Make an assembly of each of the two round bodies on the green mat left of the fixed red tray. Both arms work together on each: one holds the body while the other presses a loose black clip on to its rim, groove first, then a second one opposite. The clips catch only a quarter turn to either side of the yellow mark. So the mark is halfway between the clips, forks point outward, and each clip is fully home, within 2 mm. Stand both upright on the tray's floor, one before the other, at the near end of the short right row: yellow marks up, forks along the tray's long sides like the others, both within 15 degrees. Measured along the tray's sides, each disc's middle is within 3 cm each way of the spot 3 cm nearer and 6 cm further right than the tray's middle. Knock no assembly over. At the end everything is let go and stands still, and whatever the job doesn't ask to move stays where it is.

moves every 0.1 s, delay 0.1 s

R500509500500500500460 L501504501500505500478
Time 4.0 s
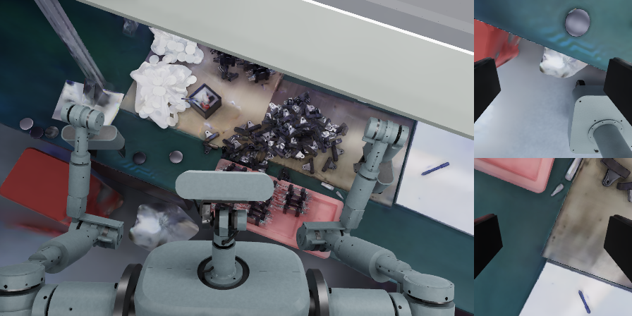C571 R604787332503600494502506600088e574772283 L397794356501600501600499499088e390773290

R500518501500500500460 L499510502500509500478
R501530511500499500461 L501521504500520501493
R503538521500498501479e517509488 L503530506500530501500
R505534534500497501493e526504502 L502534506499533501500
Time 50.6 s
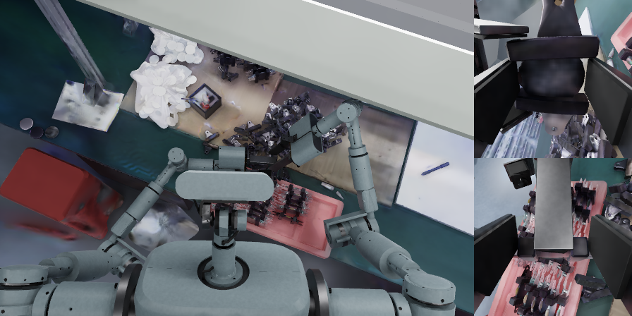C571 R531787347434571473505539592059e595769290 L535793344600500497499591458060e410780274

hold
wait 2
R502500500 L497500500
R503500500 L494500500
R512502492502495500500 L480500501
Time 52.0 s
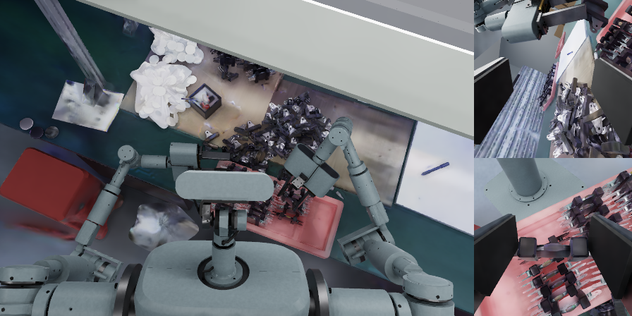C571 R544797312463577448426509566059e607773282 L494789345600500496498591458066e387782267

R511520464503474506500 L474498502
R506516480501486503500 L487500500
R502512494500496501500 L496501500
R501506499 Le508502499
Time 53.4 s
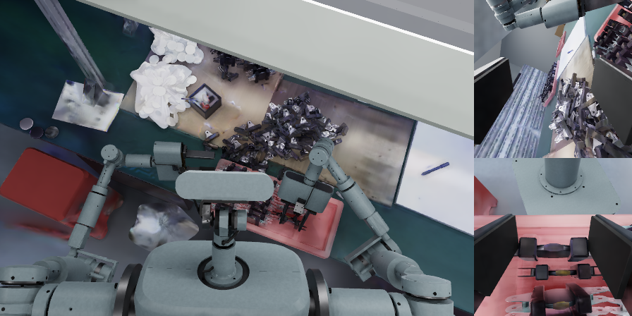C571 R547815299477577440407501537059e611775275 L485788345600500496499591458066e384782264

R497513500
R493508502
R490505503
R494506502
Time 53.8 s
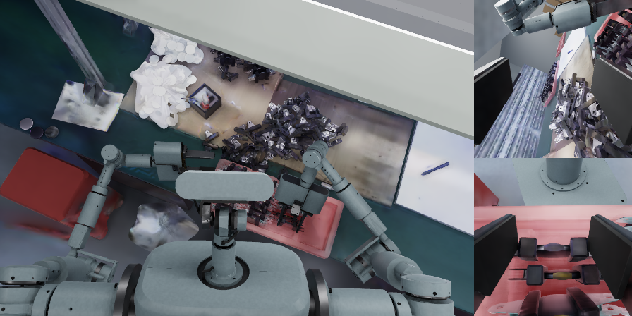C571 R546821299478577440407502536059e610776275 L485788345600500496499591458066e384782264

R499509500
R501506499
Re496502497
Re496502498
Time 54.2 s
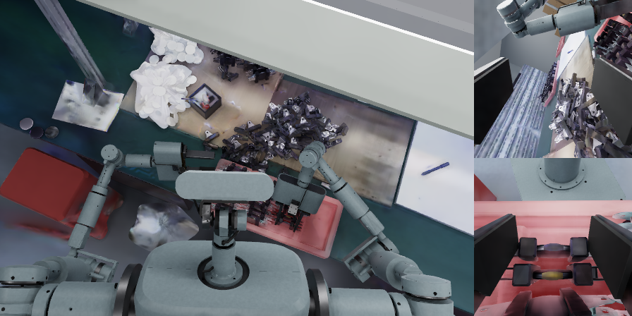C571 R545823300478577440407501536059e609776275 L485788345600500496499591458066e384782264

hold
hold
hold
R500500500500500500514
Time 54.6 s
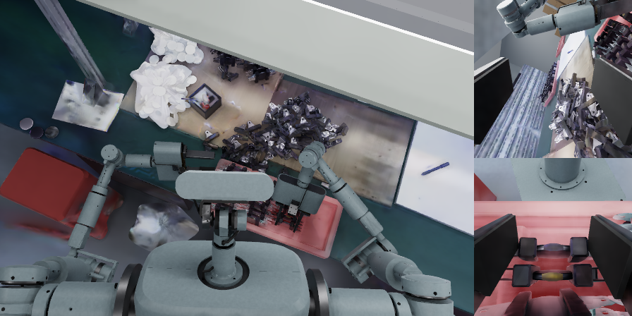C571 R545823300478577440407501536059e608776275 L485788345600500496499591458066e384782264

R500500500500500500509
hold
hold
hold
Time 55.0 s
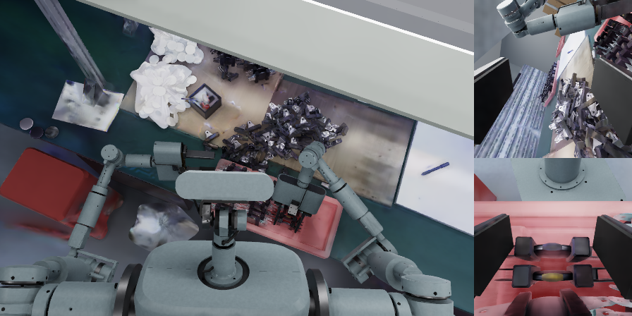C571 R545823300478577440407501536068e608776275 L485788345600500496499591458066e384782264

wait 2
R499498500
R500496500
R500486500
R500476501
R501468505
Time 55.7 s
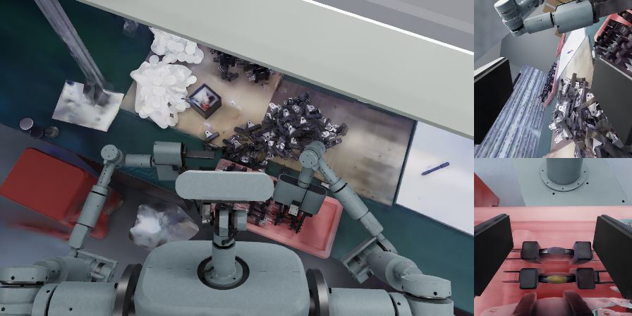C571 R545819299479577439407503536068e608776276 L485788345600500496499591458066e384782264

R502462508
R501471509
R502482509e492497508
R502491506e494499503
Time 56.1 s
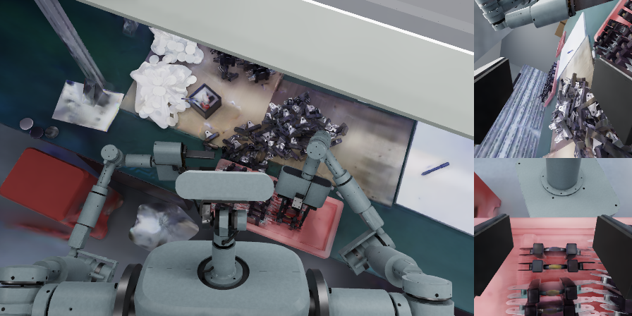C571 R546806302479577440407502535068e606774280 L485788345600500496499591458066e384782264

R499498502
hold
hold
hold
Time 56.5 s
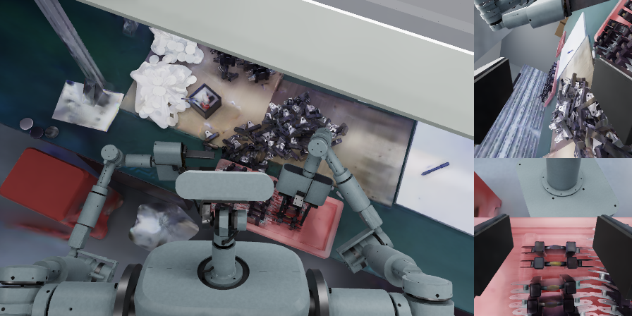C571 R546805303479577440407502535068e605774280 L485788345600500496499591458066e384782264

hold
hold
hold
hold
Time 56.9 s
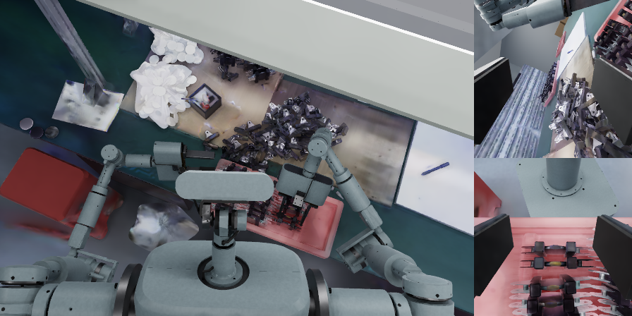C571 R546805303479577440407502535068e605774280 L485788345600500496499591458066e384782264

hold
hold
hold
hold
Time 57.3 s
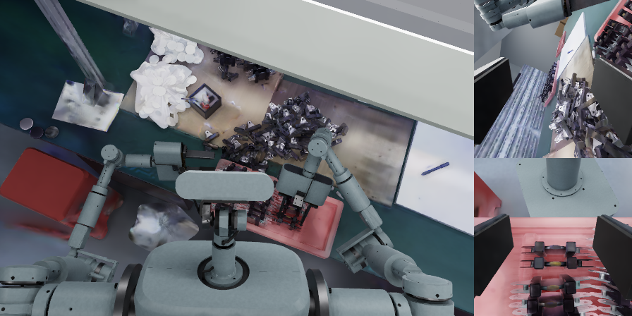C571 R546805303479577440407502535068e605774280 L485788345600500496499591458066e384782264

hold
hold
hold
hold
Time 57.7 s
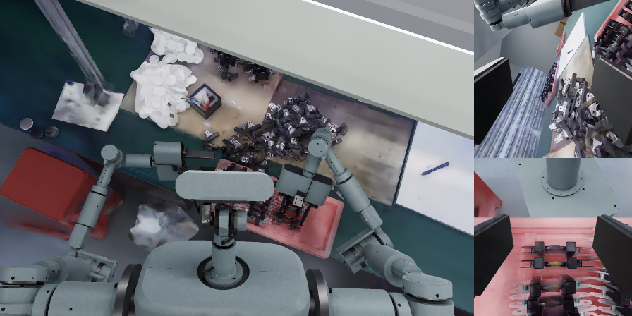C571 R546805303479577440407502535068e605774280 L485788345600500496499591458066e384782264

done
